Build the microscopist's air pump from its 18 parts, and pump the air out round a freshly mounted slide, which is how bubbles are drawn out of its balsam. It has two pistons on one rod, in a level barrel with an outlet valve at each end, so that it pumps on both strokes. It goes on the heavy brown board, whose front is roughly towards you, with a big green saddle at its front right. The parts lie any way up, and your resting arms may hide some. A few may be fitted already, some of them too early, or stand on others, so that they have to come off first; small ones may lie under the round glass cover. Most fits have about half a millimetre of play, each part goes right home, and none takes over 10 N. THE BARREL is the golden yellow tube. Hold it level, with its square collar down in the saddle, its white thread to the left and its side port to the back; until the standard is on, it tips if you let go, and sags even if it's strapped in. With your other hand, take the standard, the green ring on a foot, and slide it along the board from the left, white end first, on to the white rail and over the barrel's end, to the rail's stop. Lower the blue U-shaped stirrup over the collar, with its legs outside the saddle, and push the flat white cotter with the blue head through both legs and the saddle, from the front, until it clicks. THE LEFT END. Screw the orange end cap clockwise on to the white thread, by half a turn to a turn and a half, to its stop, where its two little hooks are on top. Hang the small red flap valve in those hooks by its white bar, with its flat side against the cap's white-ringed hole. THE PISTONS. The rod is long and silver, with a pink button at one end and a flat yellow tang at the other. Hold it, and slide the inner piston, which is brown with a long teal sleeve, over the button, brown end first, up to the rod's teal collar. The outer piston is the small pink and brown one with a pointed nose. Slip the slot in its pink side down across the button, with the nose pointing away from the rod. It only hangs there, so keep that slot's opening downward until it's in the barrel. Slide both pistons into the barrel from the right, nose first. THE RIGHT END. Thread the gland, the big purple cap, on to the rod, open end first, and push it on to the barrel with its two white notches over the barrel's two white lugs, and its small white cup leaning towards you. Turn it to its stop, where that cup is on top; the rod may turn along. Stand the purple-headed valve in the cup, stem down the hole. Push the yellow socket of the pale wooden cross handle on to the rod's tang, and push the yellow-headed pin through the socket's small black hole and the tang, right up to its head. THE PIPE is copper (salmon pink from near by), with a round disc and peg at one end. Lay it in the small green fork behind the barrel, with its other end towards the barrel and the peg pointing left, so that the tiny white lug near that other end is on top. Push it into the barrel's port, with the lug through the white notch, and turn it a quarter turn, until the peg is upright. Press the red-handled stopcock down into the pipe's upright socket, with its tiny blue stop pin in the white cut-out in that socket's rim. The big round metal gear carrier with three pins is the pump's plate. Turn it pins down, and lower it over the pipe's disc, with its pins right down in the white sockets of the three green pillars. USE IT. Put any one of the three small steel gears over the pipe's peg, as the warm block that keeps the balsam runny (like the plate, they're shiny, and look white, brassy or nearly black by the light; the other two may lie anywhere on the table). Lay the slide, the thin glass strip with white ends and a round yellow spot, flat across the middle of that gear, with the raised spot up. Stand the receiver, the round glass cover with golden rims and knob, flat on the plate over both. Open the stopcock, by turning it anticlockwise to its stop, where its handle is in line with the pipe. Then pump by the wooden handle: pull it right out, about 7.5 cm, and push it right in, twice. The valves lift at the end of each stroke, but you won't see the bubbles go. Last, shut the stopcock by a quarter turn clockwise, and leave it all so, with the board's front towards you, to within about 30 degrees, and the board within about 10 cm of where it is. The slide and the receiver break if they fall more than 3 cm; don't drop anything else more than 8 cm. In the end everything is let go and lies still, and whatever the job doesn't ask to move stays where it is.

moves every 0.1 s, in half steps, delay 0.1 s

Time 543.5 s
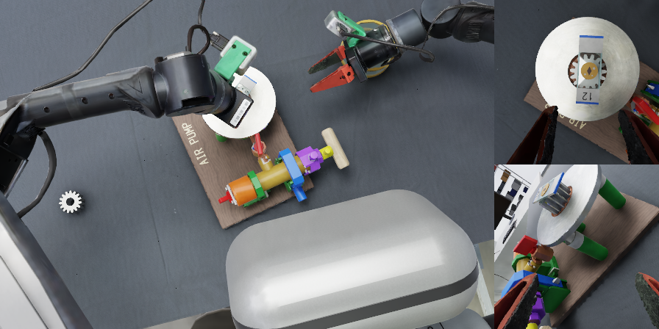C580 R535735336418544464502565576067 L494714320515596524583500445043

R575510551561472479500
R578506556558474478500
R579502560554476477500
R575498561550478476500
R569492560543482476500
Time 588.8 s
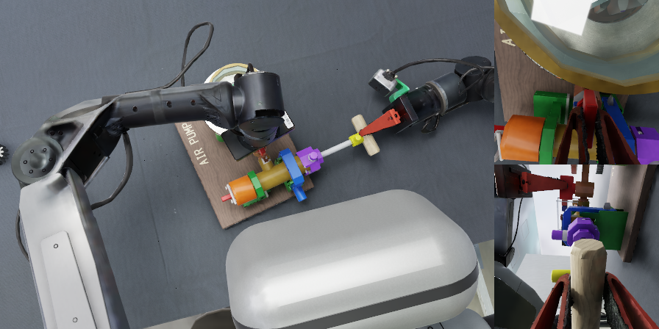C580 R553740311411499455496600504020 L508733305501600500586499551007

R527498515
R527498513
R526498513
R526500513
R525498515
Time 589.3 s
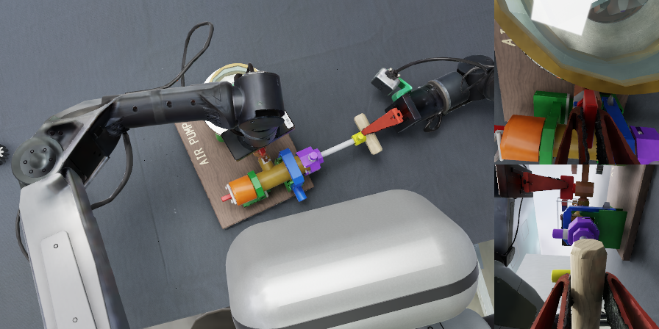C580 R555740311411499455496600504020 L508733305501600500586499551007

R526498513
R526498513
R526498513
R525498515
R525498515
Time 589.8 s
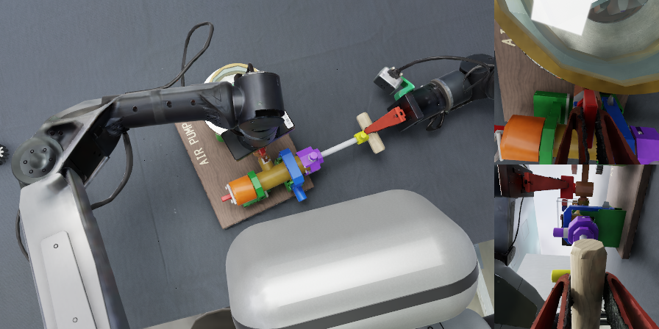C580 R556740312411499455496600504020 L508733305501600500586499551007

R524498512
R522500512
R522500512
R520498511
R520498511
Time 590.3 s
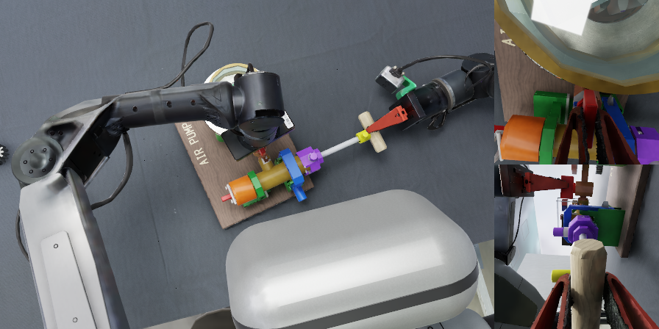C580 R557740312411499455496600504020 L508733305501600500586499551007

R520498511
R516500508
R509500504
R509500504
R509500504
R502500501
R497500497
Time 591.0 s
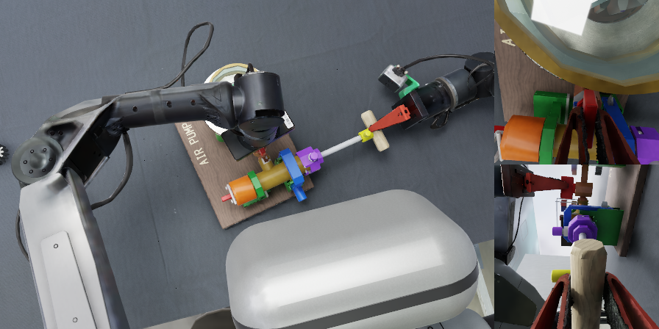C580 R558740313411499455497600505020 L508733305501600500586499551007

R489500493
R484502492
R478502488498498499490
R473500485
R471500484
